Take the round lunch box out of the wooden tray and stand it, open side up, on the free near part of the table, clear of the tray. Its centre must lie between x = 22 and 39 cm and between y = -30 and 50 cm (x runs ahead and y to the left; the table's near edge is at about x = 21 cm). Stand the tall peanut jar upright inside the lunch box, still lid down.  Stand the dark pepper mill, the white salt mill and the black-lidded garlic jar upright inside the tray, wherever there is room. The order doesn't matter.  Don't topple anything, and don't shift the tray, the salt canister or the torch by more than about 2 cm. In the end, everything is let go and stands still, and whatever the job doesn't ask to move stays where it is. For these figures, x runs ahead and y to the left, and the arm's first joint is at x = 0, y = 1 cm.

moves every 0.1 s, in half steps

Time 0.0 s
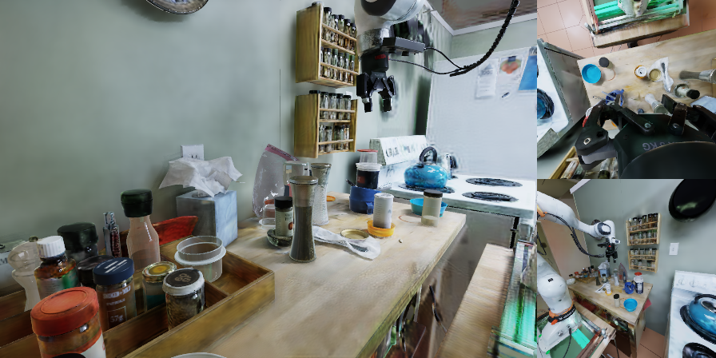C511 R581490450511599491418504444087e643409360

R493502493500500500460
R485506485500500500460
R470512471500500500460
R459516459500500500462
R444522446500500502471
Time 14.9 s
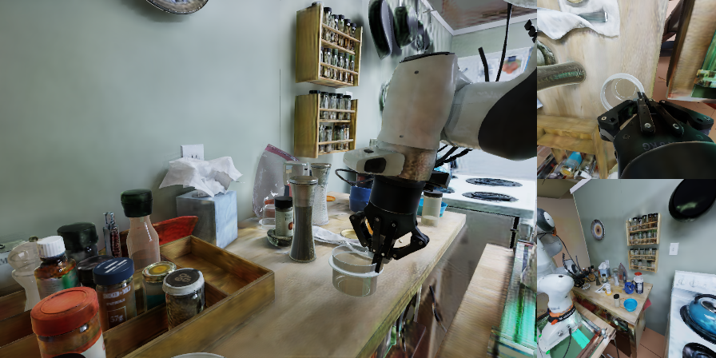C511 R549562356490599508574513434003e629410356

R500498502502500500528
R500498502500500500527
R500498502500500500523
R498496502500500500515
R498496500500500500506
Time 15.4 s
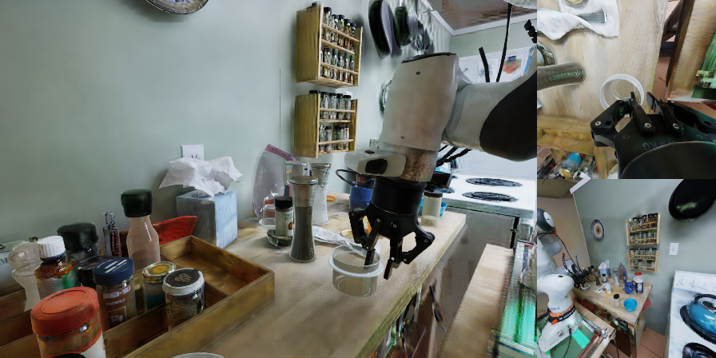C511 R549562356490599508574513434031e629410356

R498496500
R498496500
R498496500
R498496500
R498496500
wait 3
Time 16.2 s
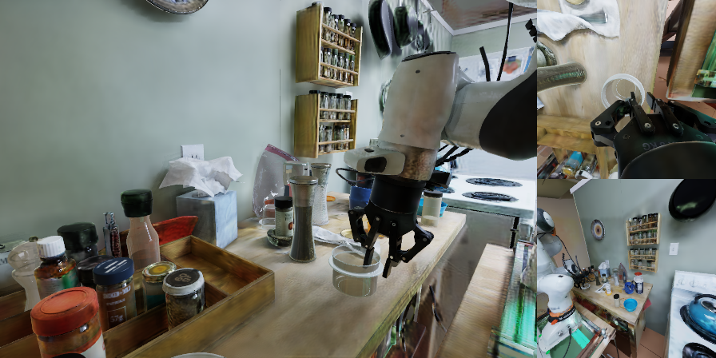C511 R549561357489599508573514433031e629410356

hold
hold
R502488498
R504474497
R508446498
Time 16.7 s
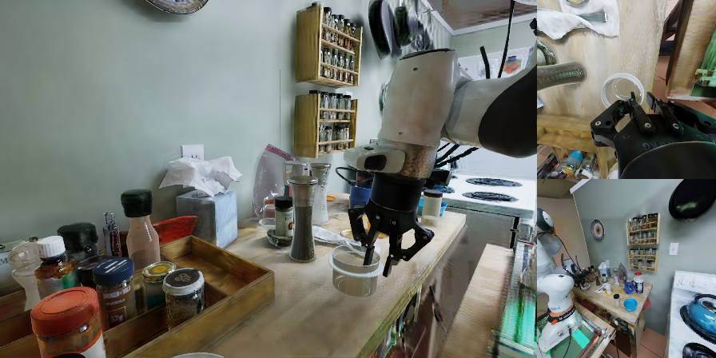C511 R549560356490599507574512433031e632410355

R513422502
R520410520
R526406538
R534416560502506502540
R543430573502510502540
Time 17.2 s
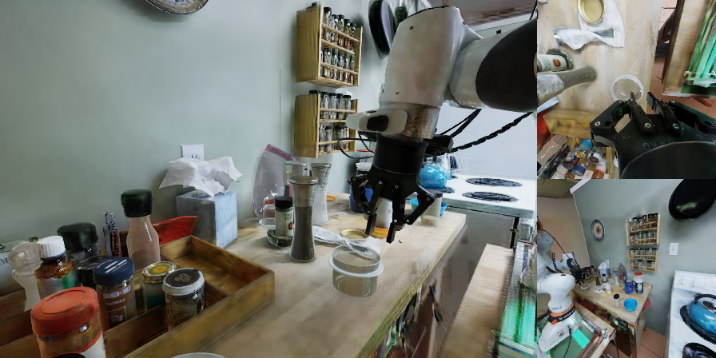C511 R551545361490599507573512433037e650410352

R547446584502518500540
R548458588500524500531
R545468595500534500522
R542476602500540500514
R541480606500546498505
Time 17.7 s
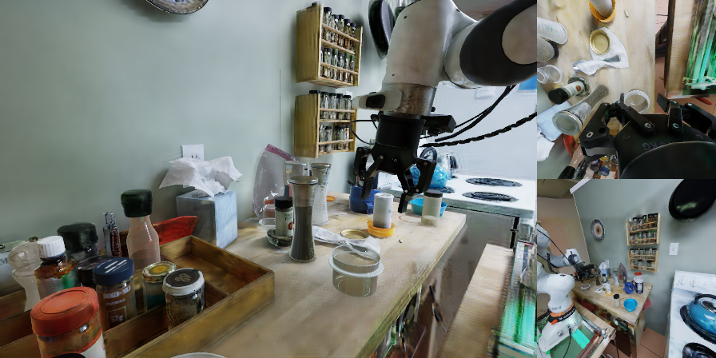C511 R557537376490599507561512421072e663413350

R541482606498552498500
R541484604498556498500
R543484604497558496500
R544486601499558496500
R544484601499558496500
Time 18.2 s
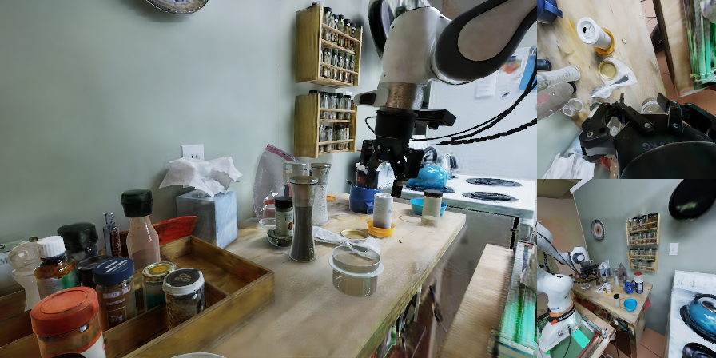C511 R563534393492599506534508406072e664414346

R547484603499558496500
R551484602499558494500
R557486601499558494500
R561488600501558494500
R566490599500558492500
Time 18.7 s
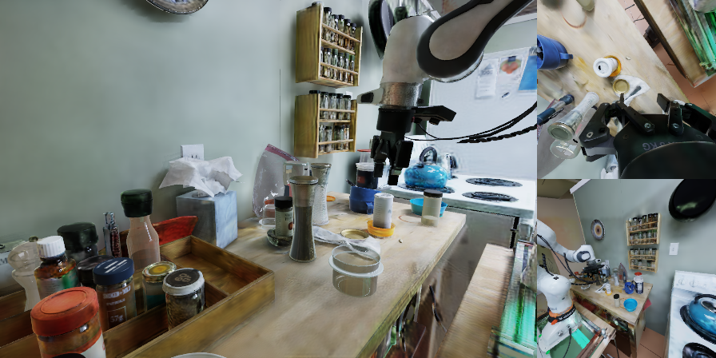C511 R571532408493600504502504400072e662414342

R572492598500558492500
R578494595500558492500
R581498592498558492500
R584502587498558490500
R588504583498558490500
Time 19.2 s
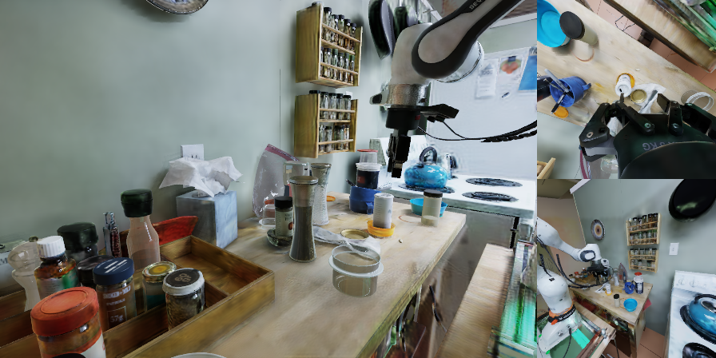C511 R583531422493600504470501405072e659414340

R591506580498558488500
R595508577496558489500
R596512575496558489500
R600514572496558489500
R601516570496556489500
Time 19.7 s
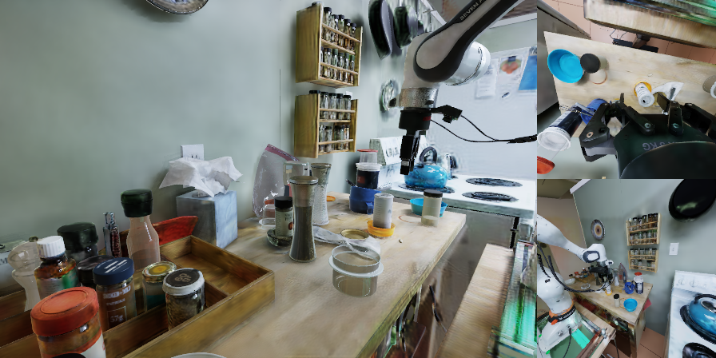C511 R597532434494600502441499420072e655413340

R603518567496554489500
R605520565496548489500
R604522563496542491500
R579518550498530490500
R574520546498524490500
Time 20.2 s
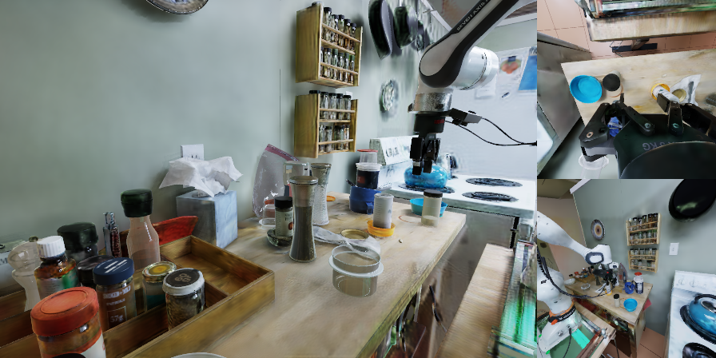C511 R612534442495600500424496436072e651412343

R568522544500518490500
R568524544500516490500
R559522539502514489500
R552524539502510489500
R548526535502506491500
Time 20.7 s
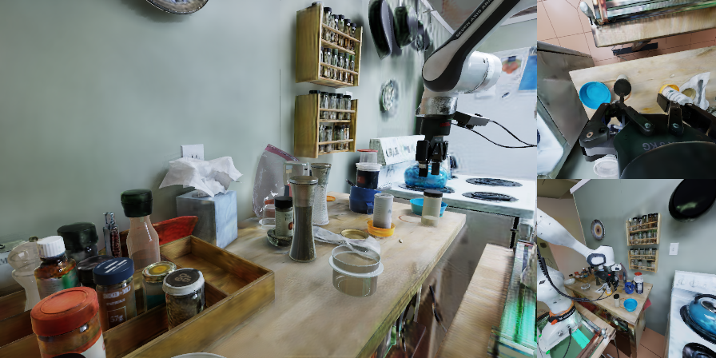C511 R619536445496600499419496441072e650411346

R545526534502504491500
R545526532502504491500
R543524530502502491500
R542524528504502491500
R540522529504502491500
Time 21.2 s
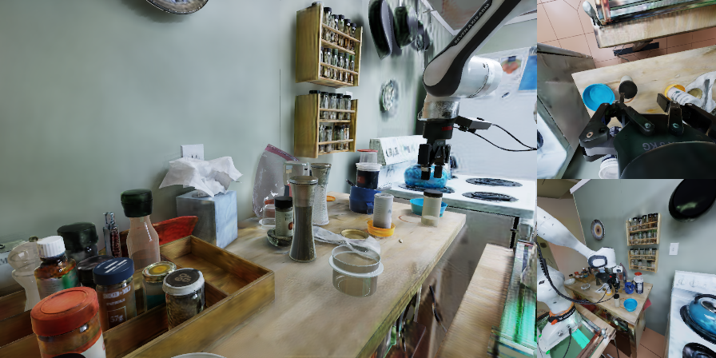C511 R622538447496600499418496442072e649411349

R540522527502500491500
R537518523502500491500
R533516522502500491500
R531512522505500493500
R529512521505500493500
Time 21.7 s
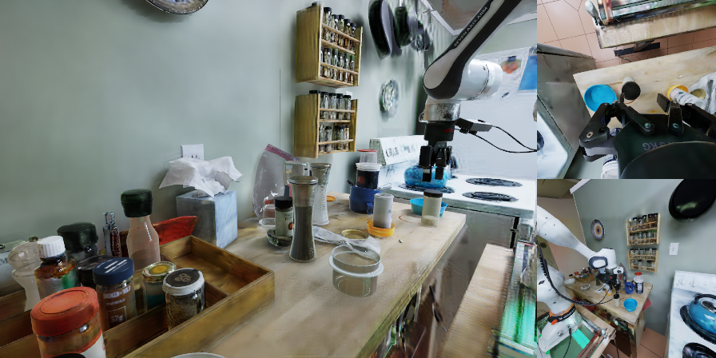C511 R623540448496600499418496442072e648410351

R529510521503500493500
R526512519502500491500
R522510516503502493500
R514508511
R505504507
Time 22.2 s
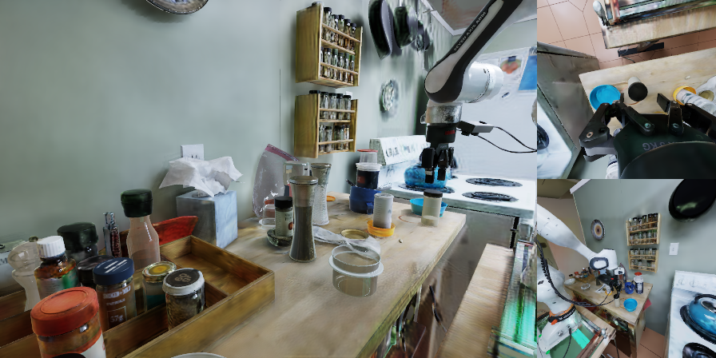C511 R627541450499600500418499442072e647410353

hold
R496498501
R496496499
R497498496
R497498496
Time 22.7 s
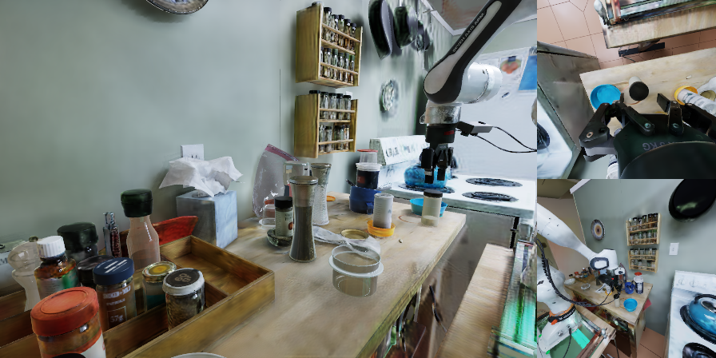C511 R627541450499600500418500442072e647410354

hold
hold
hold
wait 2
R502518500
R502534500
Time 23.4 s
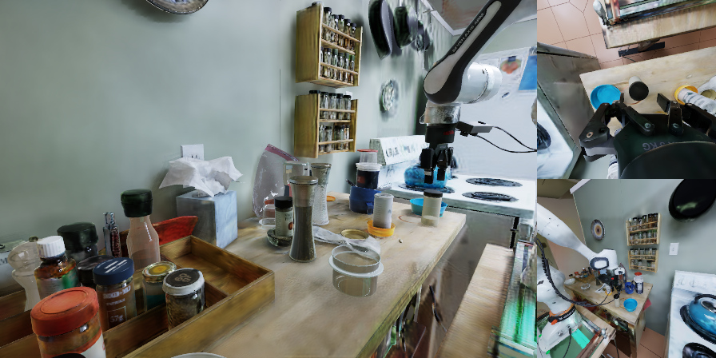C511 R627541450499600501418500443072e647410354

R502540502
R502548500
R502548500
R502546500
R502540500
